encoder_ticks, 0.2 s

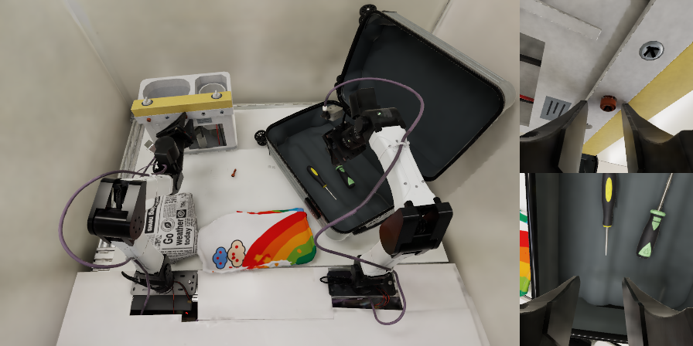R joints 7 91 94 -70 -13 -26, 327 -240 228, 36 27 -89, 59 -81 -1, 42. L joints -6 98 43 52 -12 -117, 489 257 230, 99 9 -5, 0 46 89, 31. Camera -174 -17 949, 53 2 -85, 1 -100 -2
2128,3080,3114,1256,1899,1752,42,1976,3159,2537,2635,1917,714,31

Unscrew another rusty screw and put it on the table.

2128,3080,3114,1256,1899,1752,42,1970,3156,2523,2662,1900,697,32
